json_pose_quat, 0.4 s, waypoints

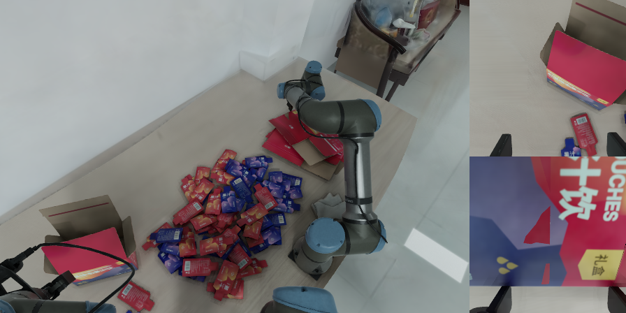R 531 -950 42, 16 -6 -98, 33 94 0, 88. L 377 369 421, 48 0 -87, 0 -100 0, 88. Camera -26 174 1097, 42 -46 -78, -73 -68 0
{"right": {"position": [0.531, -0.950, 0.042], "rotation": [0.086, 0.168, 0.982, -0.016], "gripper": 0.088}, "left": {"position": [0.377, 0.369, 0.421], "rotation": [0.002, -0.968, 0.000, -0.250], "gripper": 0.088}}

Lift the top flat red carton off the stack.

{"right": {"position": [0.527, -0.948, 0.044], "rotation": [0.087, 0.168, 0.982, -0.016]}}
